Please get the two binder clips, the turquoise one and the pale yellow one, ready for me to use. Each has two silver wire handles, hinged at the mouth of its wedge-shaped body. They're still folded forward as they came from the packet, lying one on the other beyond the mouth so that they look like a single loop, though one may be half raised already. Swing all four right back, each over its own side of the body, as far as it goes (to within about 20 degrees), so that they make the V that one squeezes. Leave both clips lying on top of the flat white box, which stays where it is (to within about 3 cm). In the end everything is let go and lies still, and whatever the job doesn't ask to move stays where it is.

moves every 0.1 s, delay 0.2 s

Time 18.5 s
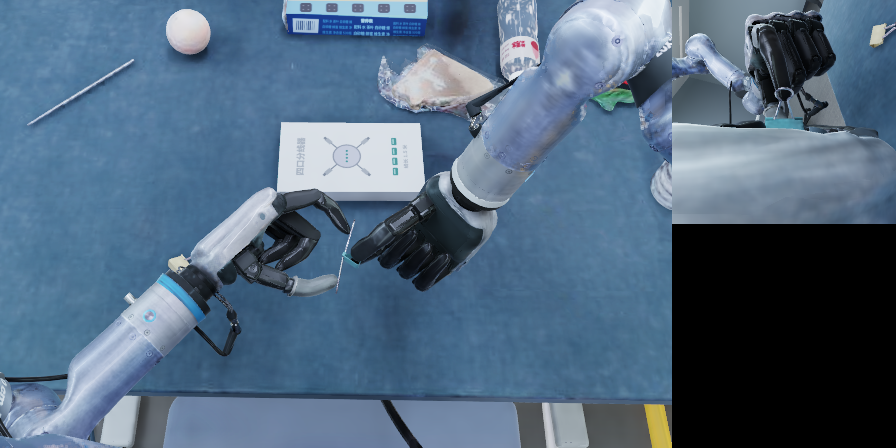C562 R503640318403508477500595530029e579591295 L498639319597508475526471592044e406595281

L507500499499501500488
L507501499499501501488
L507500498
L506500498500502500489
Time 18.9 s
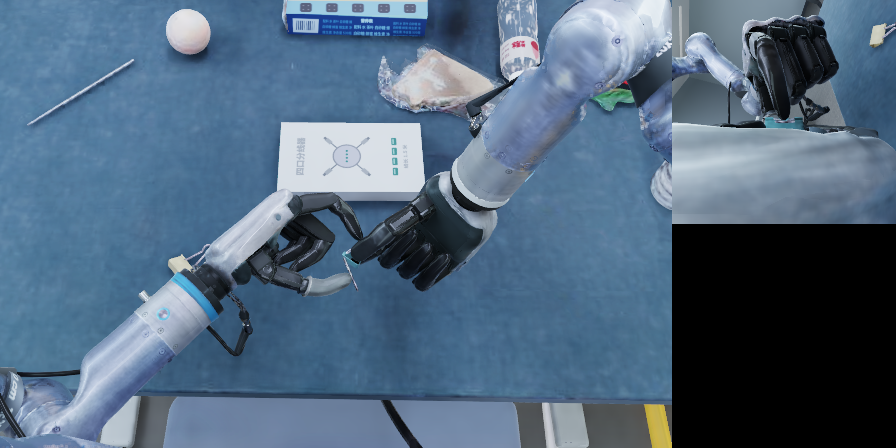C562 R503640318403508477501595530029e579591295 L502640318596509473528471592033e407595283

L507500498500502500488
L506500498
L505500498500501500492
L505499498500501500492
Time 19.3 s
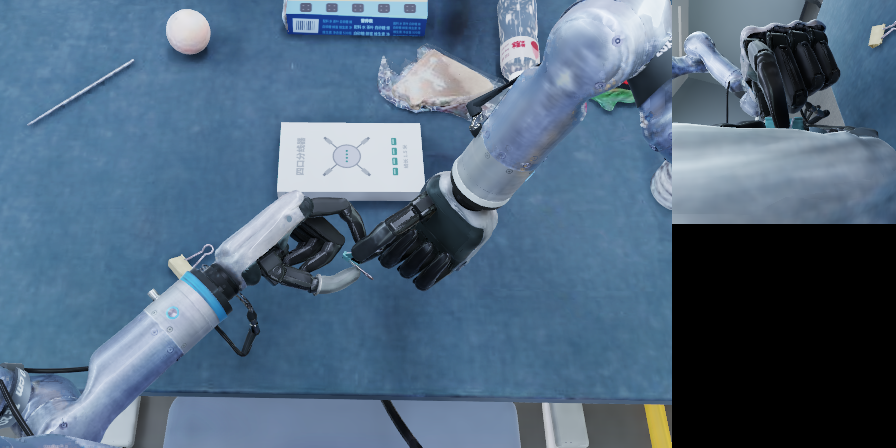C562 R503640318403508477501595530029e580591295 L504640318595509471530471591018e408595284

R498499499 L504499499
R498499498 L504498499
R498499498 L503498499
R498499498 L503498499
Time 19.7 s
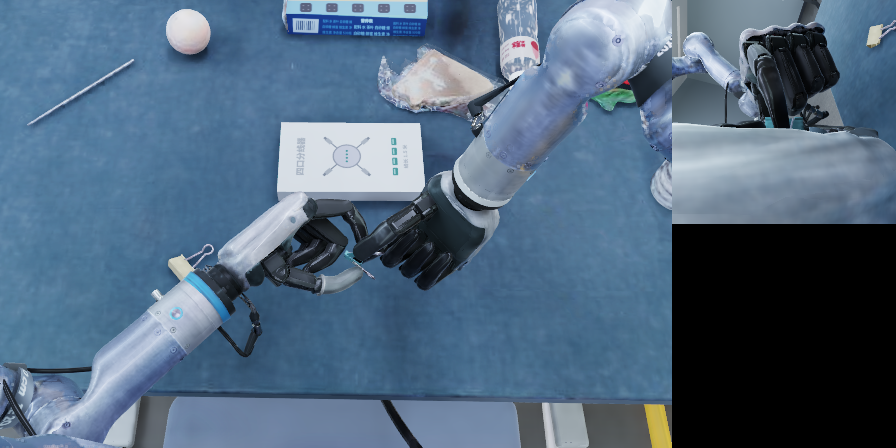C562 R504640318403509477501595530029e580591295 L504640317595510471531472591015e408595284

R497499498 L503498499
R497499499 L503498499
R497499499 L503498499
R497499498 L503498499
R497499498 L503498499
R497499498 L503498499
R497499498 L503498499
R497499498 L503498499
R497499498 L503498499
R497499498 L502498499
R497499498 L502498498
R497499498 L501498499500501499529
R497499498 L499497500500501499529
R498499499 L490497502501500499515
R502501502 L481498506500499500506
R502501501 L471500508
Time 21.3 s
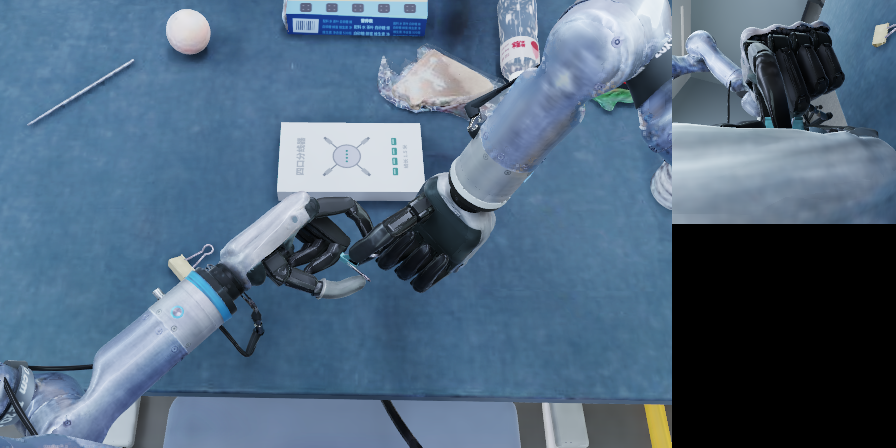C562 R503640317403507476500596530029e579591295 L504639317595509470531472591033e408595284

R502501501 L465498509
R503504509507496499490 L467504507501499509509
R504507517513492498490 L472509503500498517509
R504508522516491498490 L475509501498497518511
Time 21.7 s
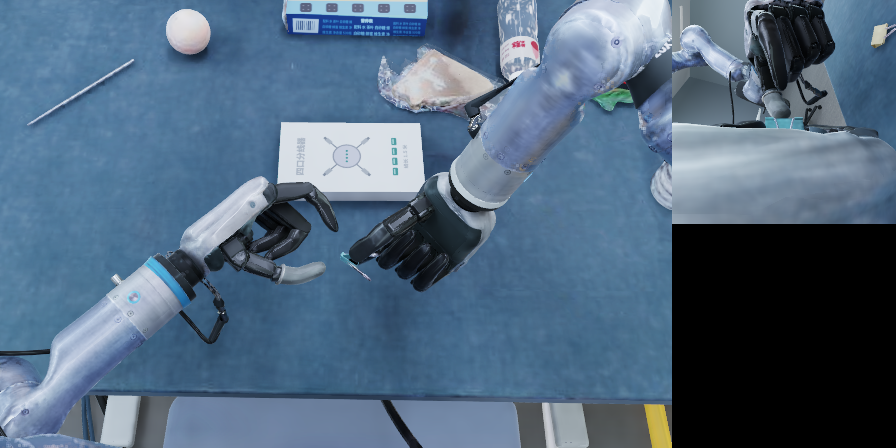C562 R503640318403508475500595531029e579591295 L493639321595511471531472591036e403589285

R503508522516491498490 L473510503498496518509
R503508521516491498490 L473510503498496518511
R503508521517491498490 L474509503498496518509
R504509521517491499490 L474508503498496518511
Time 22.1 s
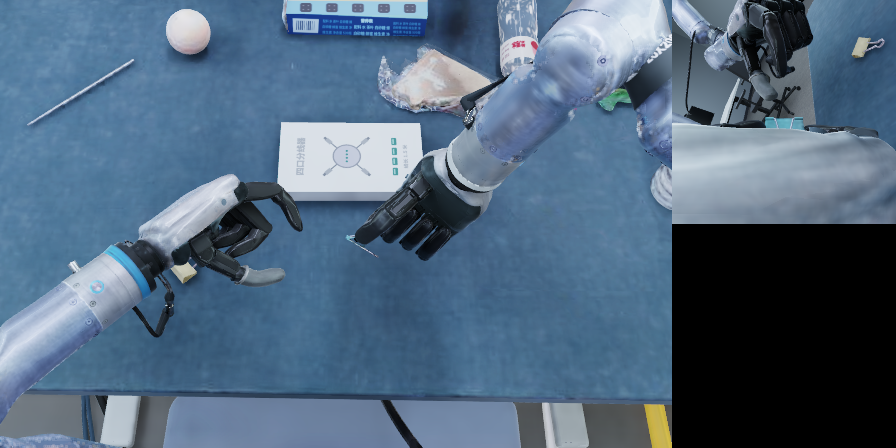C562 R504644326408517465497586551029e580590295 L484642322590535474534480592045e395578285

R504509521516491499490 L474508503498496518509
R504508521515491498490 L474509504498495518512
R503508521516491498490 L475509503498495518510
R504509521516491498490 L475508503498496517511
